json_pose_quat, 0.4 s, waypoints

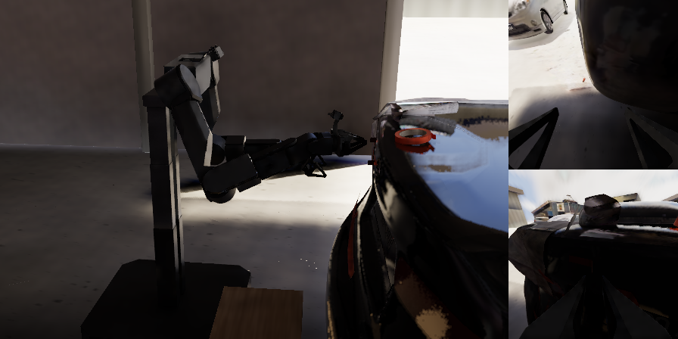R 726 -253 1038, 95 30 -1, 30 -95 0, 24. L 611 269 748, 85 8 -52, 2 -99 -13, 99. Base. Camera 602 -2054 1590, -12 93 -34, 99 12 0
{"right": {"position": [0.726, -0.253, 1.038], "rotation": [0.104, -0.701, -0.108, -0.697], "gripper": 0.024}, "left": {"position": [0.611, 0.269, 0.748], "rotation": [0.060, -0.870, 0.022, -0.488], "gripper": 0.099}, "base": [0.000, 0.000, 0.000]}

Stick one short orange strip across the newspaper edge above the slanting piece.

{"right": {"position": [0.734, -0.249, 1.041], "rotation": [0.107, -0.700, -0.112, -0.698], "gripper": 0.017}}
